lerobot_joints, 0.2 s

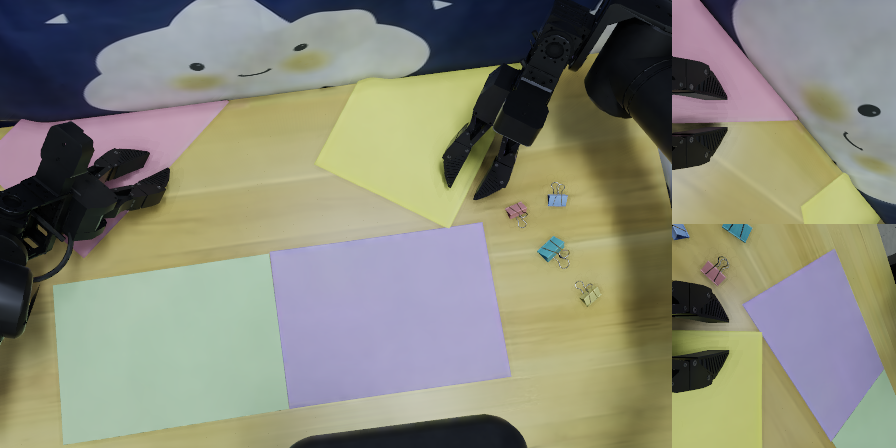R joints -67 -37 87 -47 -19 -48 92, 413 -192 19, -43 32 -84, 56 83 2, 33. L joints -10 52 -15 -109 26 50 -35, 489 239 20, 45 -47 -76, -73 -69 -1, 33. Camera 156 25 1018, 22 -3 -98, -13 -99 0
{"right_j1.pos": -66.6, "right_j2.pos": -37.0, "right_j3.pos": 87.5, "right_j4.pos": -46.9, "right_j5.pos": -19.0, "right_j6.pos": -48.2, "right_j7.pos": 92.3, "right_grip.pos": 31, "left_j1.pos": -10.1, "left_j2.pos": 51.7, "left_j3.pos": -14.6, "left_j4.pos": -109.4, "left_j5.pos": 25.6, "left_j6.pos": 49.7, "left_j7.pos": -34.8, "left_grip.pos": 30}

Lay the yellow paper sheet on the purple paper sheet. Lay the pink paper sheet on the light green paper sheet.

{"right_j1.pos": -66.4, "right_j2.pos": -37.2, "right_j3.pos": 87.5, "right_j4.pos": -47.0, "right_j5.pos": -19.0, "right_j6.pos": -48.2, "right_j7.pos": 92.0, "right_grip.pos": 22, "left_j1.pos": -9.9, "left_j2.pos": 51.7, "left_j3.pos": -14.5, "left_j4.pos": -109.6, "left_j5.pos": 25.6, "left_j6.pos": 49.7, "left_j7.pos": -34.7, "left_grip.pos": 22}
